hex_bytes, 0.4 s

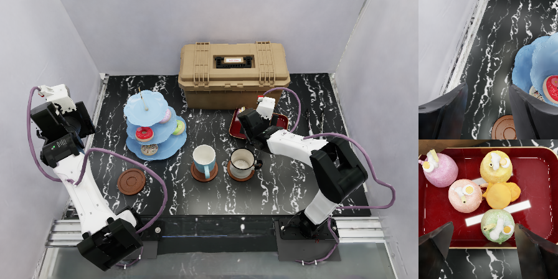R 174 859 563, 25 55 80, 96 -2 -28, 73. L -427 662 458, -27 48 84, 95 -1 31, 49. Camera 947, -2 86 51, 100 3 0

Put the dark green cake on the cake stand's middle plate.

7B687084384D7AB7D23D2800800800800800800724
